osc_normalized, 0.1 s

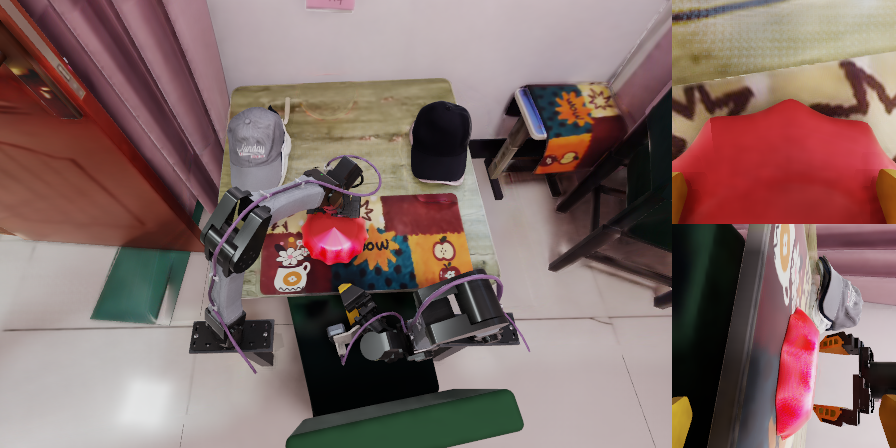R 79 17 36, 77 59 -24, 20 14 97, 92. L 343 37 45, 35 -8 -93, -14 -99 3, 92. Camera -179 30 951, 46 1 -89, -2 -100 -2

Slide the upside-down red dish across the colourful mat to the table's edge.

[0.003, 0.003, 0.001, 0.000, 0.003, -0.006, -0.99, -0.068, 0.006, 0.001, 0.002, 0.023, 0.005, -0.99]
